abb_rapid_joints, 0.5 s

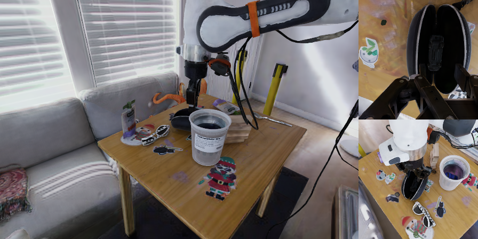R joints 0 15 5 -92 -2 108 -13, 647 44 97, 2 -1 -100, -34 94 -1, 45. Camera 331 598 418, 48 -71 -51, -82 -57 1
MoveAbsJ [0.1,15.0,4.6,-91.8,-1.9,108.2,-13.2], vmax, fine, tool0;
g_MoveTo 44.6;

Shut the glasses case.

MoveAbsJ [0.1,15.1,4.7,-90.7,-1.7,106.1,-13.2], vmax, fine, tool0;
g_MoveTo 87.9;
